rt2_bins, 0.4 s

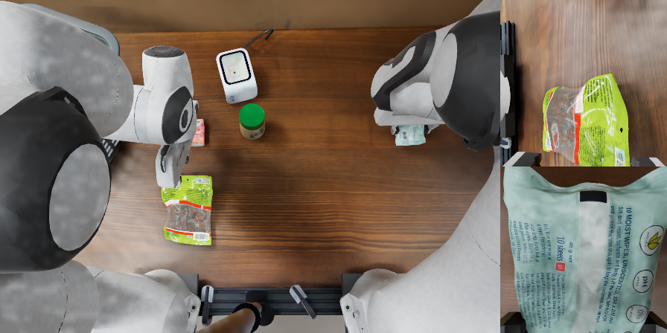R 410 -362 62, -24 -3 -97, 1 -100 2, 64. L 287 200 128, -46 5 -88, 88 -9 -47, 58. Camera 26 26 902, 32 2 -95, 0 -100 -2

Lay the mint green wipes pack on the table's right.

0 129 127 116 128 129 129 62 128 127 127 128 128 128 62
